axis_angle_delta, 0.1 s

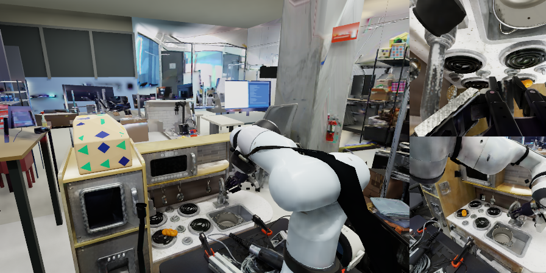R 679 -142 128, 11 72 -68, -99 16 1, 20. Camera -315 433 769, 88 -40 -26, -41 -91 0

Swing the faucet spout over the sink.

position: 0.0 0.2 0.0; rotation: -0.35 0.38 -0.86 1.5; gripper: 0.4
